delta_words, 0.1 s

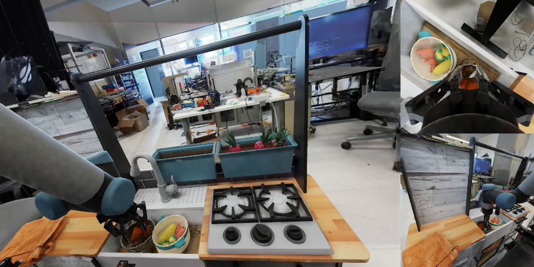R -328 470 389, 11 99 -12, -89 5 -45, 43. Camera 564, -8 37 93, 98 21 0

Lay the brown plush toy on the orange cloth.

R right 2 down 6 away 1 tipaway 0
